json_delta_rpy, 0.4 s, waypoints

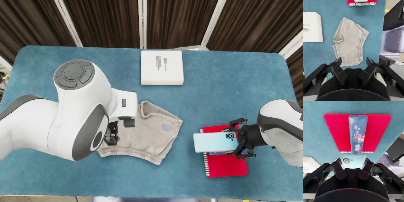R 397 -289 108, -9 52 -85, -98 -17 0, 70. L 377 116 234, 1 -8 -100, -99 -14 1, 85. Camera 221 0 857, 38 2 -93, 12 -99 2

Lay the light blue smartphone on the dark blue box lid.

{"right": {"position": {"x": -3.0, "y": -63.4, "z": -43.6}, "rotation": {"roll": 4.1, "pitch": 1.0, "yaw": 0.7}, "grip": 0.60}, "left": {"position": {"x": 0.9, "y": -0.1, "z": 0.9}, "rotation": {"roll": 0.2, "pitch": 0.1, "yaw": 0.0}}}
